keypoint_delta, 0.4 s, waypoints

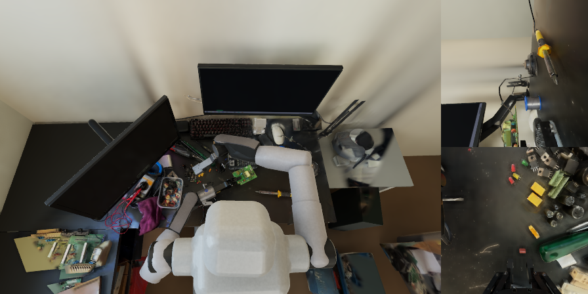R -17 1157 394, -6 100 -3, -44 0 90, 18. L 85 1095 318, 90 1 44, -1 100 1, 4. Camera 1192, -1 91 41, 100 1 0

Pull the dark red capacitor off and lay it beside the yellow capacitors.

R586419520460494477457494485 L500500500500495500500504500
